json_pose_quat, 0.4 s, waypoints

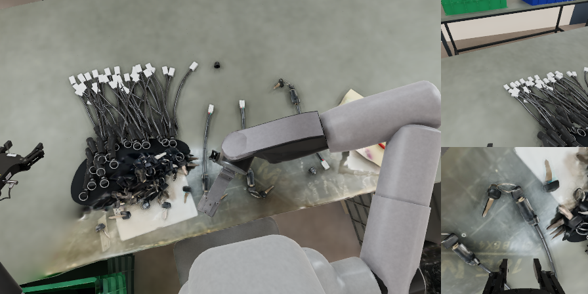R 340 -24 73, 20 8 -98, 65 73 19, 37. L 467 441 201, 76 -28 -59, -35 -94 0, 70. Camera 119 39 997, 28 -7 -96, -25 -97 0
{"right": {"position": [0.340, -0.024, 0.073], "rotation": [0.080, 0.357, 0.928, 0.072], "gripper": 0.037}, "left": {"position": [0.467, 0.441, 0.201], "rotation": [0.080, 0.876, -0.161, 0.448], "gripper": 0.070}}

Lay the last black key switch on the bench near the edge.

{"right": {"position": [0.367, -0.078, 0.081], "rotation": [0.074, 0.552, 0.824, 0.104]}}
